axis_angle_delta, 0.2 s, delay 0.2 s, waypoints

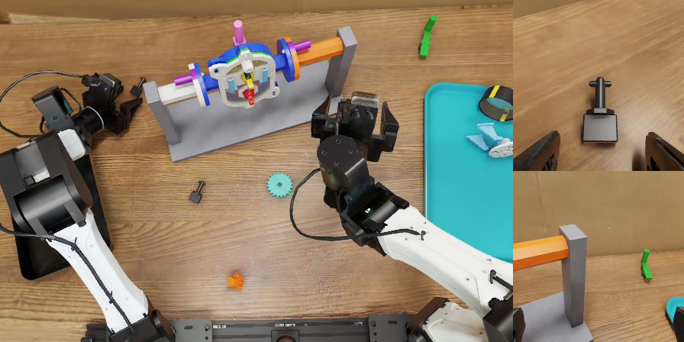R 384 -125 228, 95 -24 -20, -23 -97 9, 93. L 533 354 21, 74 -53 -41, -58 -82 1, 54. Camera 30 42 908, 33 2 -94, -2 -100 -2

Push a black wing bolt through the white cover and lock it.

right position: 0.0 0.1 0.0; rotation: -0.63 0.66 -0.40 0.4; gripper: 9.4
left position: 1.0 -0.7 -0.6; rotation: 0.65 0.23 0.72 1.0; gripper: 5.4
